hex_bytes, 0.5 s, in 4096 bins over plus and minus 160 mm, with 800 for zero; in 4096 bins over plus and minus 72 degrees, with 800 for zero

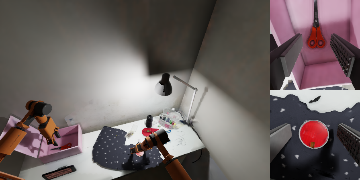R 42 858 401, -9 94 33, 97 0 25, 72. L -486 783 422, 0 100 -1, -13 1 99, 45. Base. Camera 890, 1 64 77, 100 -1 0

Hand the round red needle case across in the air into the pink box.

7C880586A8047F77FB61F81281E6DF7F48007F55E0800800800
